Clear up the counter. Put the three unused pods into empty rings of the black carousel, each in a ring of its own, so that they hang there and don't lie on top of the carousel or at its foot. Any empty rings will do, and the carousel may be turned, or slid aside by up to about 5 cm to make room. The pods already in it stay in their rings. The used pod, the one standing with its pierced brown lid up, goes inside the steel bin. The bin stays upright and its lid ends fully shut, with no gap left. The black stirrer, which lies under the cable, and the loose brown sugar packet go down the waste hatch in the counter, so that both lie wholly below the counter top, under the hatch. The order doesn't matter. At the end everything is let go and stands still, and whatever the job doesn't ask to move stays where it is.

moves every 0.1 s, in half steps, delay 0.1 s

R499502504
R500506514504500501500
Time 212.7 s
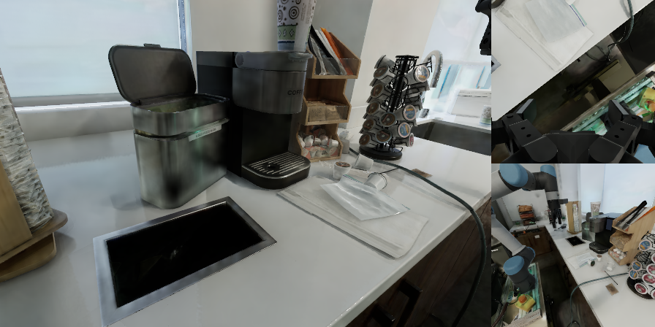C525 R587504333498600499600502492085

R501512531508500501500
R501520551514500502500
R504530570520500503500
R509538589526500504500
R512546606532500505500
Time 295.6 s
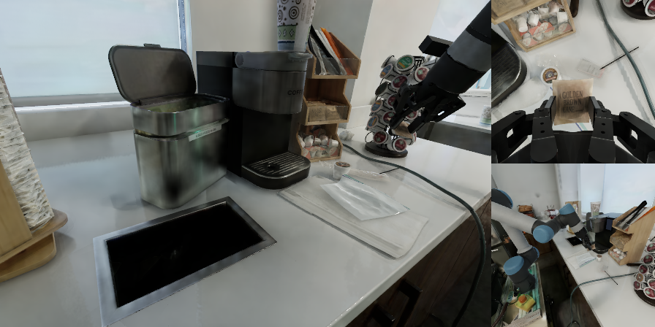C525 R590541390483587546598517505038

R254574490526446492490
R231582460529444495490
R284566461523456496490
R254574429527450499490
R240582394528446501490
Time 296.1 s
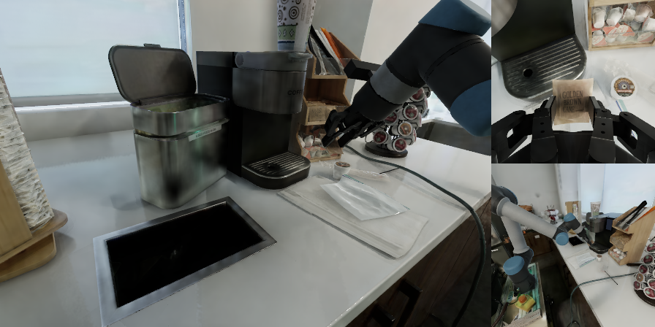C525 R549553387471580552592510537038

R292566409524458500490
R278574376526454502490
R278580350526452504490
R327564375520462503490
R327568352521460506490
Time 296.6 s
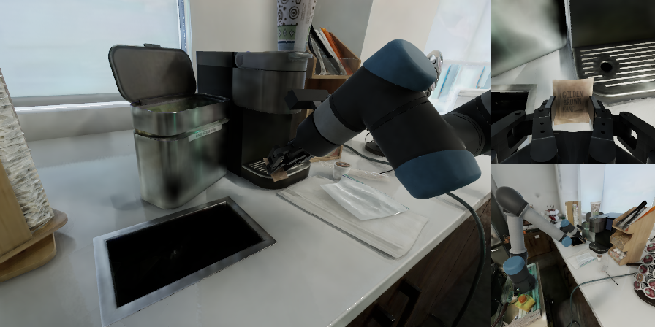C525 R518563371458574553582505557038

R341566342519460507490
R352564334519462507490
R373558344517466507490
R406546376513474506490
R439532418510484504490
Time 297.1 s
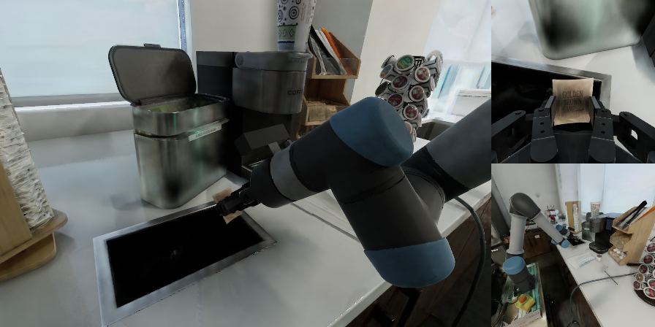C525 R494573348445567550568501573038

R465520453506490503490
R481512479
R491506492
R496504497
R498504502
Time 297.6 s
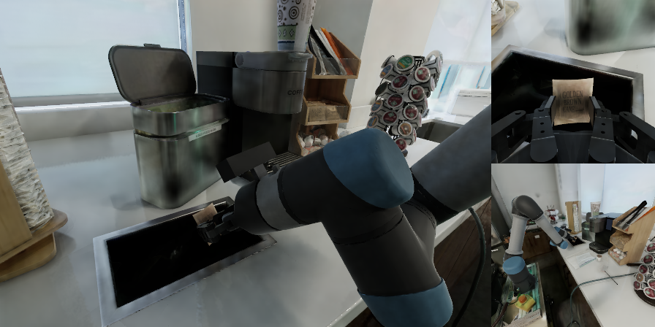C525 R489576340441564549564500577038

R498502502
hold
hold
hold
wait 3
R502500500500500500532
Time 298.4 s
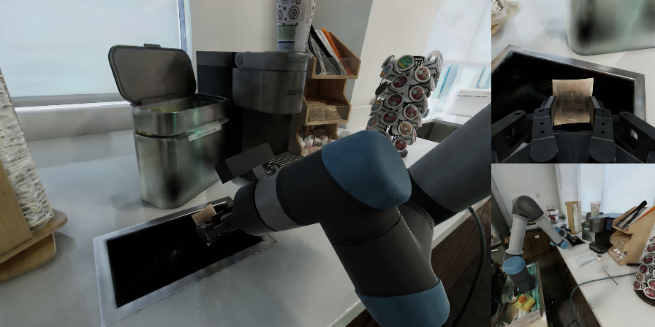C525 R488576340441564549564500577038

R500500500500500500532
R500500500500500500532
R500498500500500500532
R500500500500500500529
R500498500500500500513
